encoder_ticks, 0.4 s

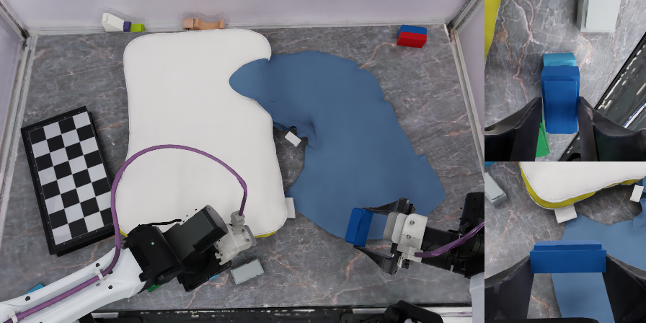R joints -22 55 47 -78 -67 -100, 179 -220 183, 36 85 -39, 93 -29 22, 63. L joints -56 81 49 -41 11 6, 121 79 53, 0 -34 -94, -89 -43 15, 31. Camera 57 -14 884, 34 1 -94, -2 -100 -1
1800,2669,2580,1156,1282,910,63,1414,2975,2604,1581,2168,2116,31

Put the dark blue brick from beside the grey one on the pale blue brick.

1800,2669,2580,1156,1282,910,23,1415,2997,2606,1584,2167,2115,0
